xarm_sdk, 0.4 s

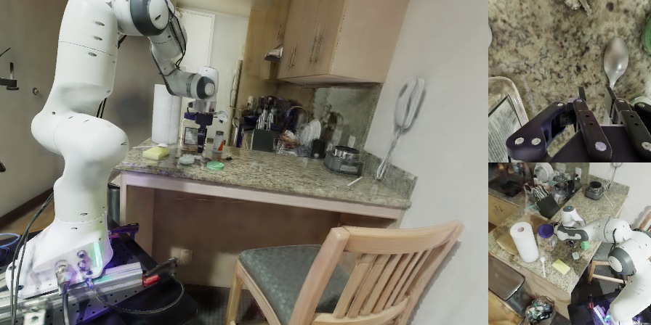R 534 196 43, 0 0 -100, -71 -70 -1, 27. Camera -200 -662 349, 74 60 -29, 66 -74 16
arm.set_servo_cartesian([534.4, 196.2, 42.5, -179.7, -0.1, -45.5])
arm.set_gripper_position(268)

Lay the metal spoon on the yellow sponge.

arm.set_servo_cartesian([506.0, 177.2, 24.3, -180.2, -0.2, -44.5])
arm.set_gripper_position(265)
